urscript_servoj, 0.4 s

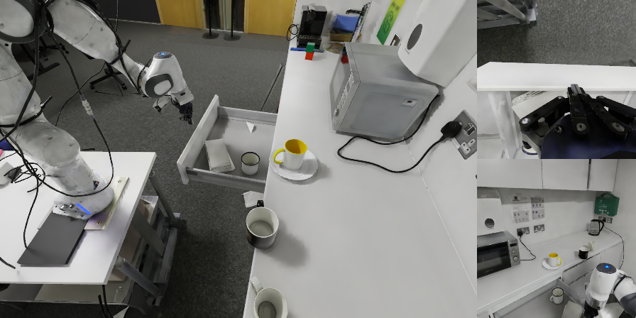R joints 63 6 -15 -142 0 156 56, 355 376 -14, 12 9 -99, 13 98 11, 1. Camera 601 -458 629, -1 68 -74, 100 1 0
servoj([1.0925, 0.0989, -0.2669, -2.4699, 0.0075, 2.7231, 0.9714])
rq_move(252)

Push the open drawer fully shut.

servoj([1.1168, 0.1501, -0.2329, -2.4977, 0.0538, 2.7517, 1.0575])
rq_move(253)
